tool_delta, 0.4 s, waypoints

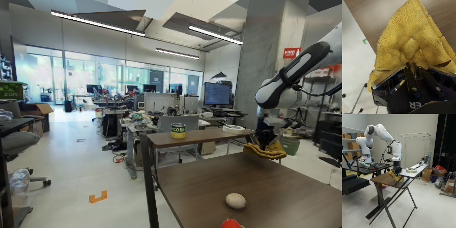R 471 259 657, 2 100 2, -100 2 -5, 11. Camera 329, 1 16 99, 100 -6 0

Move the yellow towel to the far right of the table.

R495496514498502507489
